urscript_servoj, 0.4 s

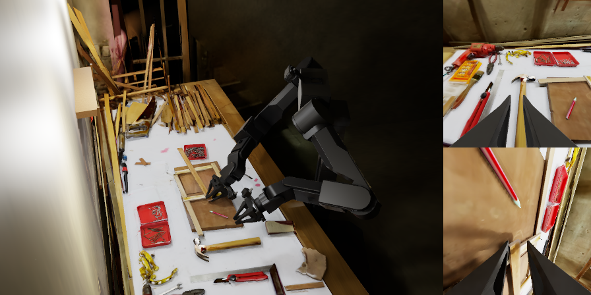R joints -40 -11 77 -71 19 31 55, 394 237 44, 61 37 -70, 60 36 72, 31. L joints -50 -55 17 130 61 47 -12, 252 475 161, 78 36 -50, 42 -91 1, 19. Camera 153 1562 1228, 12 -82 -56, -99 -14 0
servoj([-0.6971, -0.1950, 1.3413, -1.2370, 0.3265, 0.5400, 0.9603]) # right
rq_move(177) # right
servoj([-0.8810, -0.9533, 0.3008, 2.2775, 1.0693, 0.8267, -0.2138]) # left
rq_move(206) # left

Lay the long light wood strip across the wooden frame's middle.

servoj([-0.6908, -0.1761, 1.3334, -1.3036, 0.3037, 0.5628, 1.0147]) # right
rq_move(172) # right
rq_move(204) # left
